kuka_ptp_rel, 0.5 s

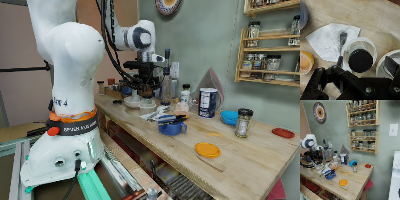R joints 12 -10 12 -157 6 148 -1, 362 157 104, 0 2 -100, -33 94 2, 87. Camera -90 -485 308, 57 77 -28, 80 -60 0

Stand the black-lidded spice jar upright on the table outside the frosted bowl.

PTP_REL {A1 -0.04, A2 1.23, A3 -0.03, A4 -0.14, A5 -0.35, A6 1.34, A7 0.23}
